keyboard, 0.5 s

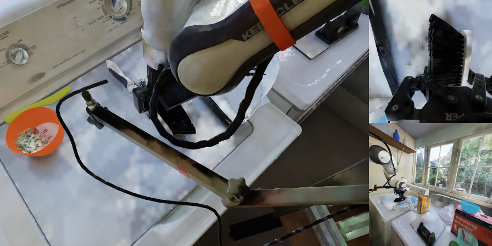R -52 510 300, -11 99 -11, -83 -15 -54, 72. Camera 533, 0 89 46, 100 0 0

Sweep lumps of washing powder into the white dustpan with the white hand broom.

> a12 s12 x40
